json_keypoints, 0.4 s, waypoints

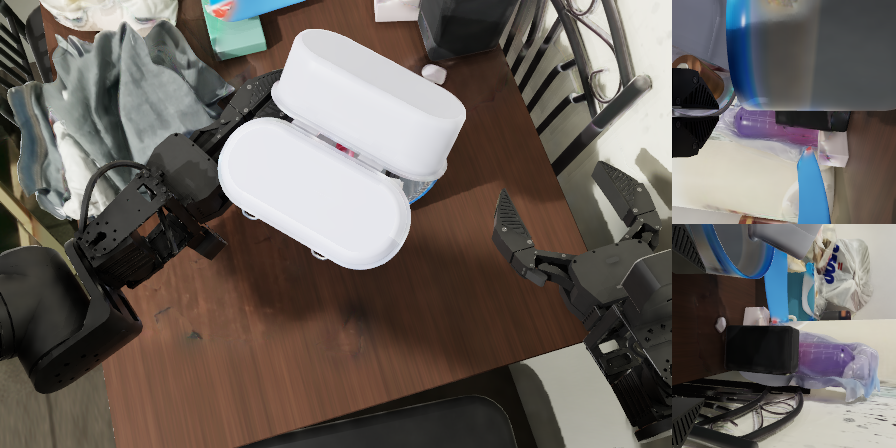R 376 -243 141, 96 11 -27, 11 -99 0, 108. L 505 17 187, 59 -80 5, 80 59 -9, 6. Camera 159 29 777, 29 -5 -95, -18 -98 0
{"right": {"points": [260.8, -256.1, 173.6, 368.4, -179.5, 141.4, 382.8, -306.5, 141.2]}, "left": {"points": [433.3, 113.8, 180.8, 515.1, 25.2, 186.2, 494.0, 9.8, 188.5]}}

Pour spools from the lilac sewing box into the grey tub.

{"left": {"points": [395.9, 134.2, 213.1, 477.6, 48.0, 193.5, 463.5, 35.4, 200.1]}}
